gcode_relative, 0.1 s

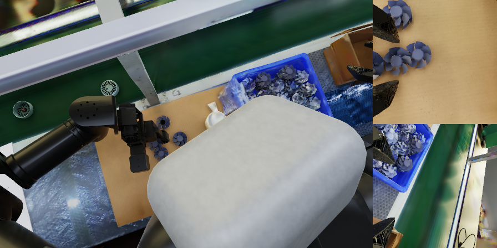R 267 -548 198, 69 41 -59, 49 -87 -2, 92. L 234 129 16, -23 -7 -97, 16 98 -11, 67. Camera 144 38 847, 14 -5 -99, -34 -94 0

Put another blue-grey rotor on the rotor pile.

T2 G91 G1 X0.0 Y0.0 Z0.0 A0.0 B0.0 C0.0 S45.0
